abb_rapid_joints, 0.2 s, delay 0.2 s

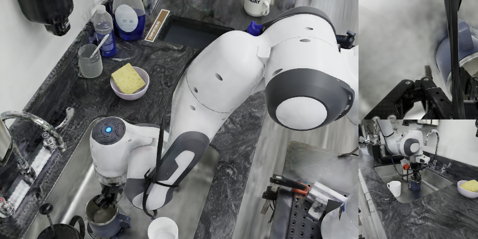R joints 4 35 3 -117 -11 157 37, 606 84 -64, 9 -3 -100, 36 93 1, 40. Camera 287 509 942, 19 -58 -79, -95 -31 0
MoveAbsJ [4.5,35.4,3.3,-117.0,-11.2,156.6,36.9], vmax, fine, tool0;
g_MoveTo 39.7;

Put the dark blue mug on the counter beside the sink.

MoveAbsJ [5.3,37.1,2.4,-115.5,-12.2,157.6,37.4], vmax, fine, tool0;
g_MoveTo 0.0;
